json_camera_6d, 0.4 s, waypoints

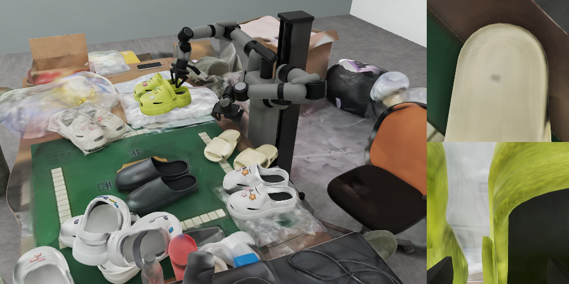R -193 -298 1968, -31 86 41, 40 51 -76, 53. L 71 -95 1743, 14 58 80, 92 23 -33, 89. Camera 1013, 0 -83 -56
{"right": {"position": [-0.193, -0.298, 1.968], "rotation": [0.860, 0.073, 0.505, 0.405, 0.506, -0.762], "gripper": 0.053}, "left": {"position": [0.071, -0.095, 1.743], "rotation": [0.375, -0.781, 0.500, 0.916, 0.230, -0.329], "gripper": 0.089}}

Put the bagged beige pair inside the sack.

{"right": {"position": [-0.159, -0.358, 1.977], "rotation": [0.878, 0.201, 0.434, 0.264, 0.552, -0.791], "gripper": 0.090}, "left": {"position": [0.071, -0.095, 1.743], "rotation": [0.374, -0.781, 0.500, 0.917, 0.229, -0.327], "gripper": 0.089}}
